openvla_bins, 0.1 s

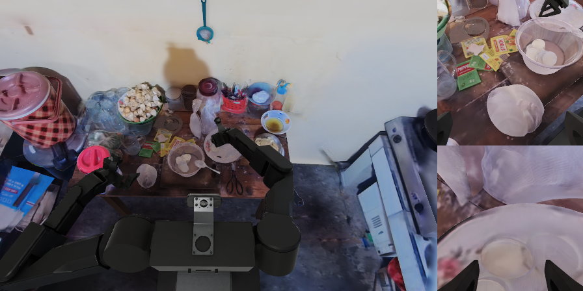R -8 -36 1402, -43 7 90, 81 -41 42, 58. L -374 95 1089, 48 -27 83, 80 52 -29, 99. Camera 1219, 1 -51 -86

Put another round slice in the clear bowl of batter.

128 128 128 128 128 128 147 128 128 128 128 128 128 253
